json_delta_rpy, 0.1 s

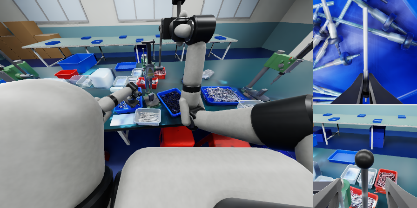R 613 15 525, 94 33 -6, 33 -95 -1, 50. L 572 272 19, 20 15 -97, -51 -82 -24, 6. Base. Camera 65 58 574, 69 1 -72, 1 -100 -1

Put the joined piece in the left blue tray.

{"left": {"position": {"x": 1.5, "y": -1.1, "z": 1.3}, "rotation": {"roll": -0.2, "pitch": -0.3, "yaw": 0.0}, "grip": 0.02}}
